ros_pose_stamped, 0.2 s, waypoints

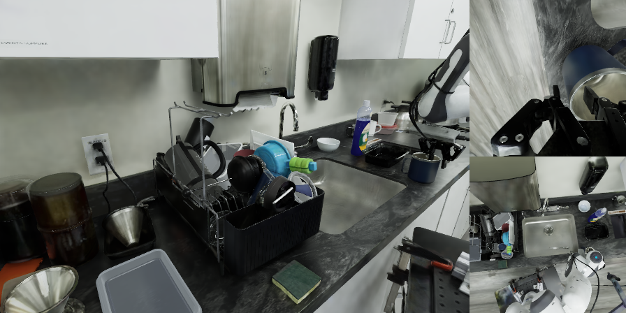R 149 -597 86, -10 -21 -97, 90 -45 0, 40. Camera 246 554 446, 55 -76 -35, -81 -59 -1
pose: {position: {x: 0.1487, y: -0.5967, z: 0.0862}, orientation: {x: 0.845, y: 0.523, z: -0.096, w: 0.062}}
gripper: {position: 0.0399}

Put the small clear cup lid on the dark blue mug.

pose: {position: {x: 0.1476, y: -0.5930, z: 0.0875}, orientation: {x: 0.845, y: 0.523, z: -0.097, w: 0.060}}
gripper: {position: 0.0400}
